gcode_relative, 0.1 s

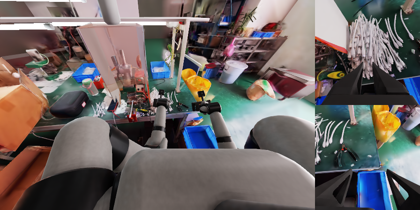R 569 -278 112, 74 -11 -66, 3 -98 20, 89. L 610 47 88, 71 7 -70, -5 -99 -15, 23. Base. Camera 65 59 630, 70 0 -72, 0 -100 0

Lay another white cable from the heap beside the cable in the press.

T2 G91 G1 X-0.8 Y-5.5 Z-5.5 A-0.4 B0.8 C-0.3 S22.9
